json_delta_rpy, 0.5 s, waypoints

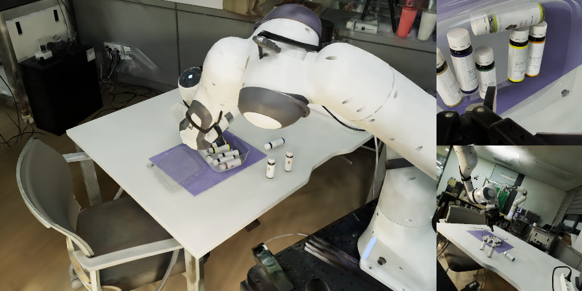R 635 76 98, 31 -45 -84, 89 -19 43, 85. Camera -307 679 836, 69 -44 -58, -54 -84 0

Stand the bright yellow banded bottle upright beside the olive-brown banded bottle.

{"arm": {"position": {"x": 11.2, "y": -4.6, "z": -73.2}, "rotation": {"roll": -0.9, "pitch": -4.2, "yaw": -1.7}, "grip": 0.39}}
